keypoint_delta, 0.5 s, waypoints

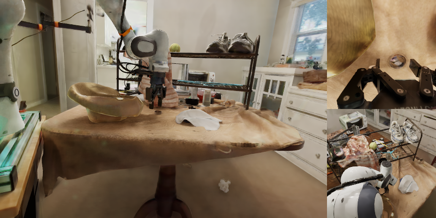R -27 196 863, -1 100 0, 54 1 84, 65. Camera 238, 1 23 97, 100 -6 0

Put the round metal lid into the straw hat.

R509524504505500499505499499
